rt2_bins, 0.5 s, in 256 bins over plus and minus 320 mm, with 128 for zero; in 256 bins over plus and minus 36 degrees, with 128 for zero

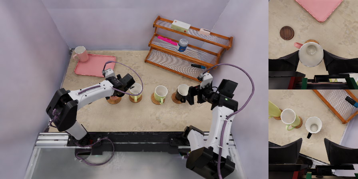R 226 -336 177, 71 26 -66, 34 -94 -1, 85. L 293 148 112, 61 43 -67, 57 -82 -1, 81. Camera -109 11 851, 48 -1 -88, 0 -100 0

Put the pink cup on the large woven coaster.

0 128 128 128 128 128 128 0 128 128 126 127 128 128 135
